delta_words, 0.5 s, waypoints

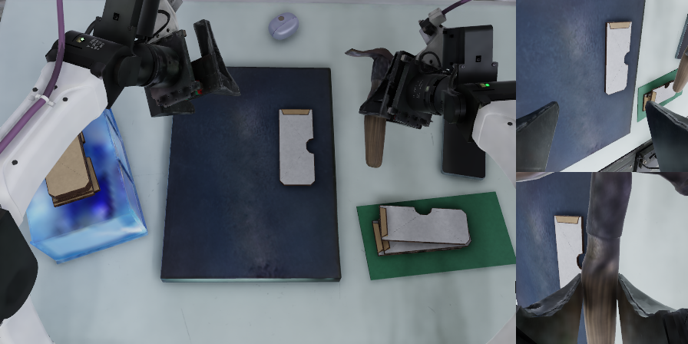R 192 762 436, -45 71 54, 85 53 0, 31. L -75 703 426, 51 75 41, 82 -57 1, 84. Camera 880, 0 92 39, 100 0 0

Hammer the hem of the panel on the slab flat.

R right 33 down 47 away 6 tipnear 9 ccw 7 tipright 25 close 13 L right 0 tipaway 0 close 1
